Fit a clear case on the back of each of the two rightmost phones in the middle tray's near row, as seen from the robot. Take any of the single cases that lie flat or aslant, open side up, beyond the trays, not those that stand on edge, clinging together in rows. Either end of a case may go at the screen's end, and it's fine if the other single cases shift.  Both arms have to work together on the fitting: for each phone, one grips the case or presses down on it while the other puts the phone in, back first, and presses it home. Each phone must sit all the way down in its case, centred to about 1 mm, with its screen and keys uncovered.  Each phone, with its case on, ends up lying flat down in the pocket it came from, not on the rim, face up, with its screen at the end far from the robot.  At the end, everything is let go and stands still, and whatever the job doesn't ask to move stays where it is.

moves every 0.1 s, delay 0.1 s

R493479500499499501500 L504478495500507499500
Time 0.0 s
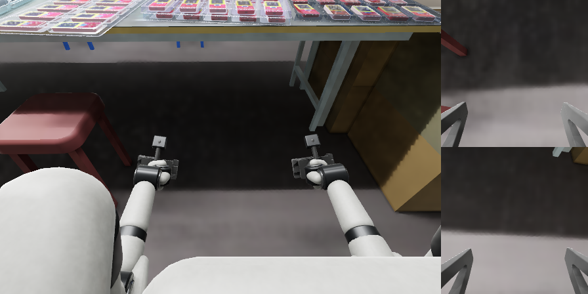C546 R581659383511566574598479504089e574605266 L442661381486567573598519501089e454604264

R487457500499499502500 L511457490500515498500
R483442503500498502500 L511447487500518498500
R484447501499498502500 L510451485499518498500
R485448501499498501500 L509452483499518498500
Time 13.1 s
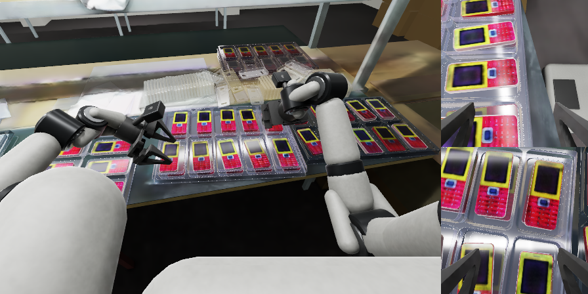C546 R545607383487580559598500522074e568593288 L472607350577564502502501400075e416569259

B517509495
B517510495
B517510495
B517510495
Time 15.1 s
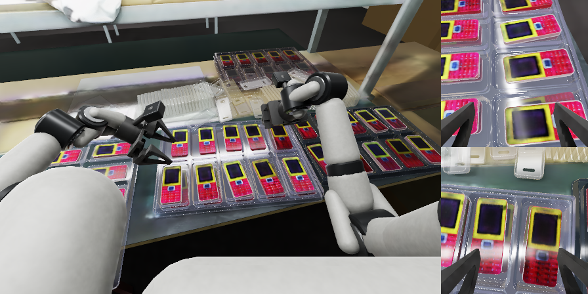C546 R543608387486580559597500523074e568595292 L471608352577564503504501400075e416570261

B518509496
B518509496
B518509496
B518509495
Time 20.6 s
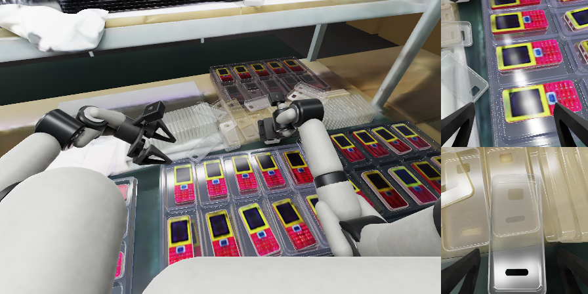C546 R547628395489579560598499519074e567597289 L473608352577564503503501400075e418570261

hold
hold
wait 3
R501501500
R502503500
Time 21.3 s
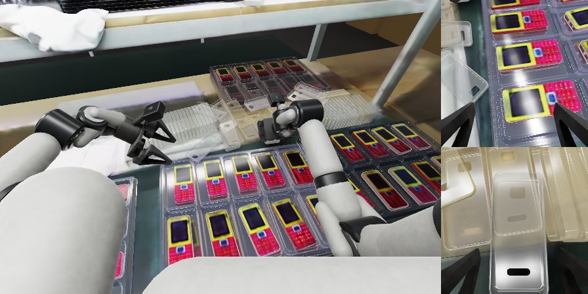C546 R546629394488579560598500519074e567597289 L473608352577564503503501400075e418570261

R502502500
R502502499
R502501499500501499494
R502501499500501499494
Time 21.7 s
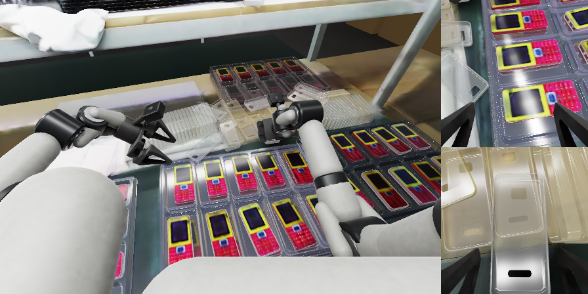C546 R546629394488579560598501519073e567597289 L473608352577564503503501400075e418570261

R502500500500501500488
R501498501500501500488
R501498501500501500488
R500498501500500500488
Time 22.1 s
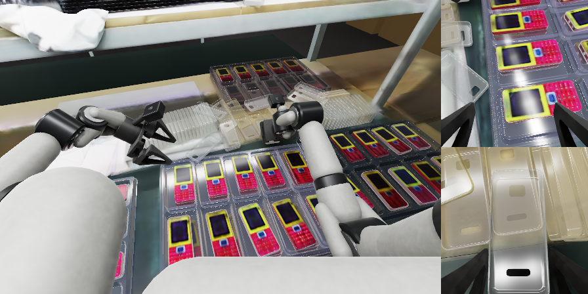C546 R546630394488579560598501519056e567597289 L473608352577564503503501400075e418570261

R501499500500500499488
R501500500500500499488
R501500500500500500494
R501500500500500500494
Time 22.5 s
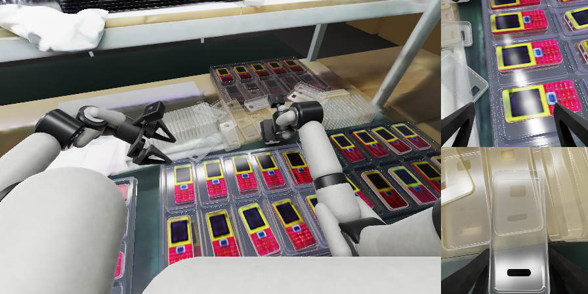C546 R546630394488579560598501519054e567597289 L473608352577564503503501400075e418570261

R500491495497500499494
R500482491494500498504
R500475488494500499500
R498471489497500500500
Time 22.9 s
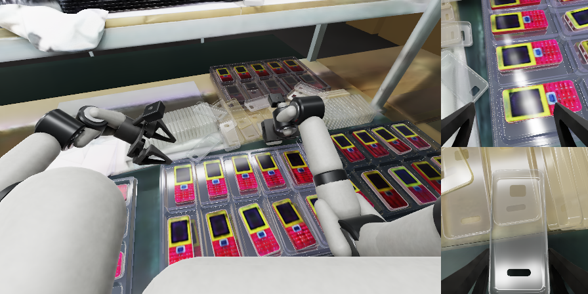C546 R547628391490583554598500519054e567597289 L473608352577564503503501400075e418570261

R500477479500494501500
R501485470503487501500
R503497476501490500500
R502505474498488500500
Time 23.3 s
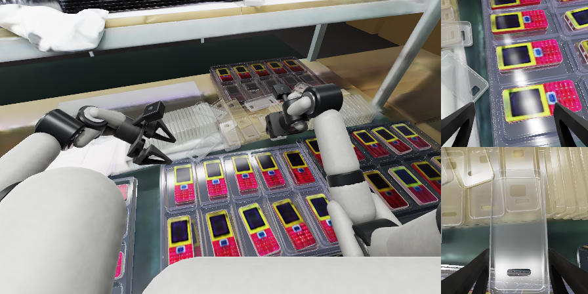C546 R548618384486582555596499527054e574597287 L473608352577564503503501400075e418570261

R497497471500482502500
R502495468501479501500
R503500468500479500500
R501501469500479500500
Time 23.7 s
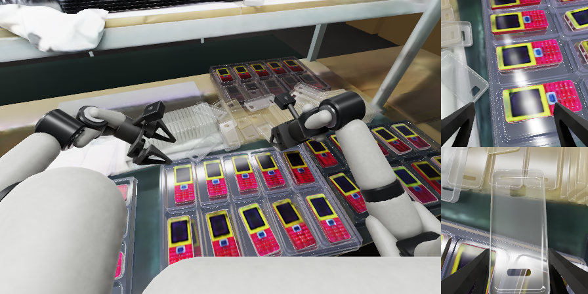C546 R548617374474582551589500546054e588596281 L473608352577564503503501400075e418570261

R501500471500479500500
R501502472499479500500
R501503472499479500500e543457486
R500502472500479500500e539455487
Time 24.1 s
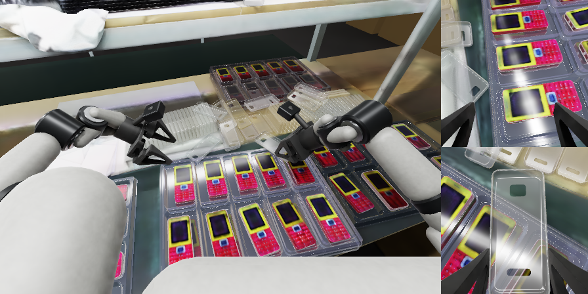C546 R549618363458581541570500572054e608583273 L473608352577564503503501400075e418570261

R503500474500479500500
R502499476500478500500
R502501476500479500500
R501502474499479500500
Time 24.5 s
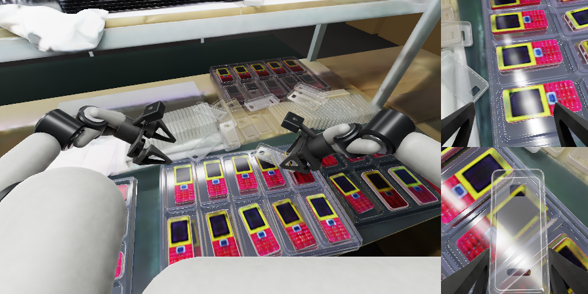C546 R549618354447580529546499589054e620568269 L473608352577564503503501400075e418570261

R500503474498481500500e512469494
R501502482499487500500e508475498
R501504488499490500500
R500504492499490500500
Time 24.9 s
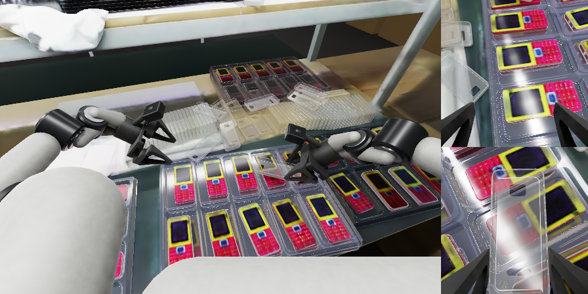C546 R549619346441579516527500596054e624559266 L473608352577564503503501400075e418570261

R498505490499491500500
R497504491499492500500
R497505494499495500500e500493503
R496507495498497501500e499495505
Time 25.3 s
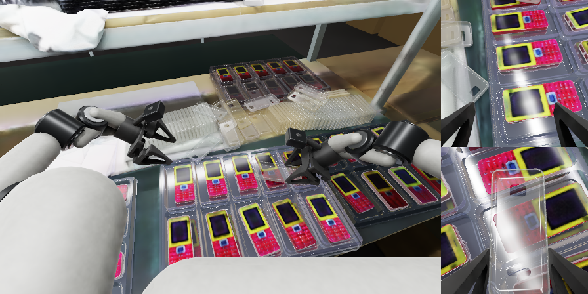C546 R549621343440579509515500599054e624558266 L473608352577564503503501400075e418570261

R496503501
R498501503501498500500
R496500499
R497500497
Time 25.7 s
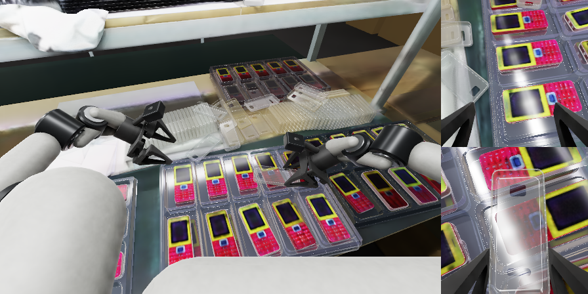C546 R548623344439579509514500599054e624558267 L473608352577564503503501400075e418570261

R498500497
R498500497
R498500497
R498500497
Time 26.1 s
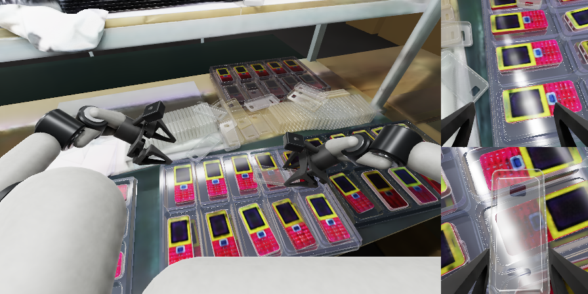C546 R548623344439579508513500599054e624558268 L473608352577564503503501400075e418570261

R498500498
R499499498
hold
hold
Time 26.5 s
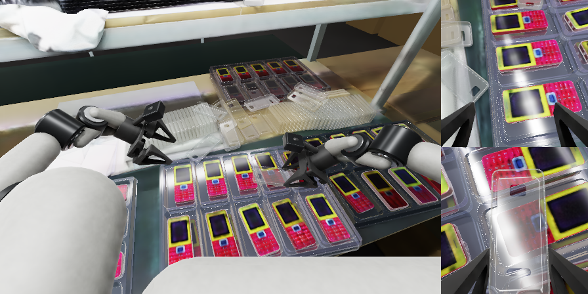C546 R548623343439579508512500599054e624558268 L473608352577564503503501400075e418570261

hold
R500499500500500499520
R500499500500500500520
R500499500500500500513
R501498502
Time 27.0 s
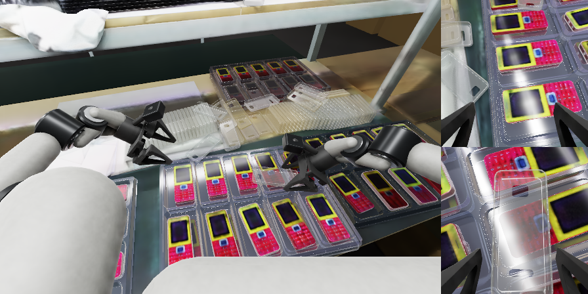C546 R548624343439579507512501599072e624558268 L473608352577564503503501400075e418570261

R501498502
R500499501
hold
R504485505501503500500
R508471509501505500500
R508476523502512500494
R504491534502519500494
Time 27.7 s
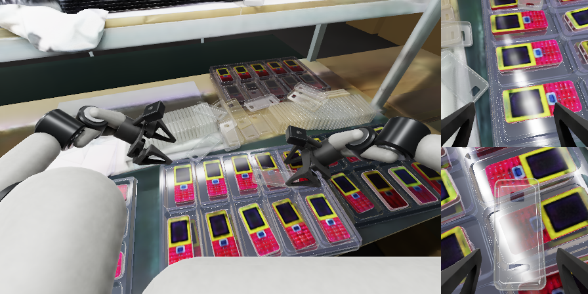C546 R549617345439579510517501599071e624556268 L473608352577564503503501400075e418570261

R498500534501521502489
R496500534501520503492e488518514
R496499536502520502489e486518516
R498498537503520501493
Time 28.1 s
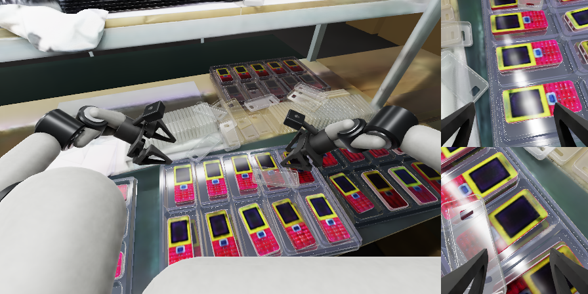C546 R546615353443578527544501590057e617560267 L470606348577564502503501400075e414568257

R496497536503520502491
R497498535502521502494
R497499535502521502490
R496499535502520502493
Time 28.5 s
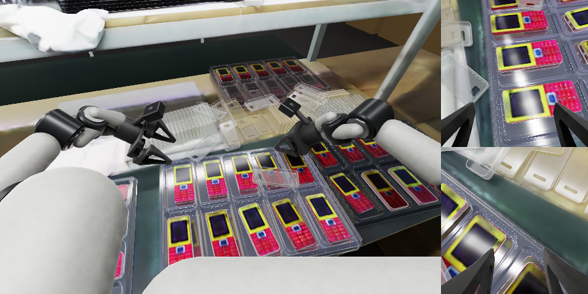C546 R546616367452576544568500573045e609571273 L470606348577564502503501400075e414568257

R497500534502520502490
R497500533502520502493
R496499533502520502490
R496501530501519502494
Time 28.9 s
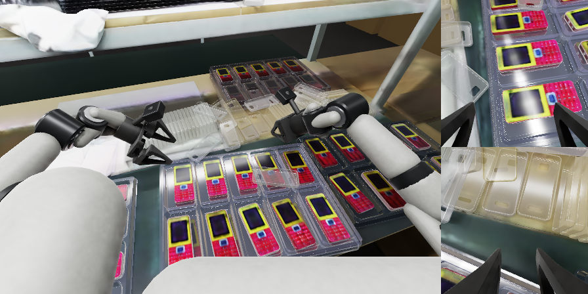C546 R545615381466574558586499552031e597581279 L470606348577564502503501400075e414568257

R496501519501512501500
R497504515501508500500e475511506
R500508515500507499500e476510506
R497510512499505501500
